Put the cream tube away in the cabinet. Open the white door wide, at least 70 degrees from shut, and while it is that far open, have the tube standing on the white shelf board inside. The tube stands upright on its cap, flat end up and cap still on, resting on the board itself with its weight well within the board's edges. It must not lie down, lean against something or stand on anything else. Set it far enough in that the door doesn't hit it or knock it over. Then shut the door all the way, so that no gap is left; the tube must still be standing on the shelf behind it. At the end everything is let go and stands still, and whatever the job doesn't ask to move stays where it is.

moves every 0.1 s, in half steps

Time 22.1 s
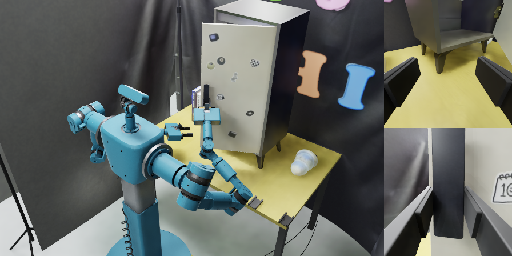C535 R520741675502466594600500498031e560807554 L499823710596515524524500403066e354833685 E500534

R512498608500536500500
R523498606500536500500e403492593
R529498603500536500500e408478586
R531498591500534500500
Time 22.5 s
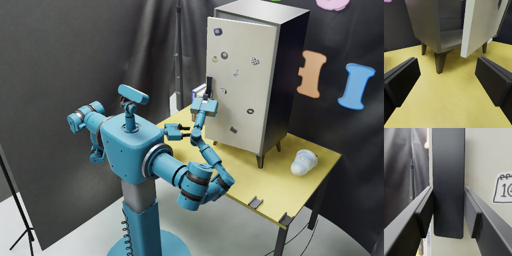C535 R527741698528466590595500470031e542803574 L499823710596515524524500403066e353833685 E500534

R533498578500530500500
R531498564500524500500
R527496551500520497500
R521498535500514500500
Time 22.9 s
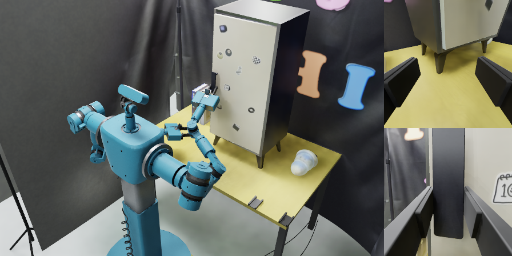C535 R534741711544466583588500453031e532794585 L499823710596515524524500403066e353833685 E500534

R513498523500510500500
R509498516500506500500e496476514
R507498510500504500500e504480510
R507498507
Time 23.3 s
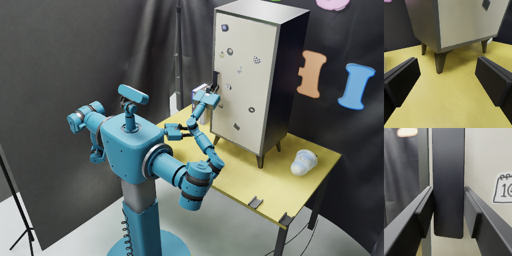C535 R536741714548466581586500450031e531790587 L499823710596515524524500403066e354833685 E500534

R505498509499504499500
R504498504
hold
hold
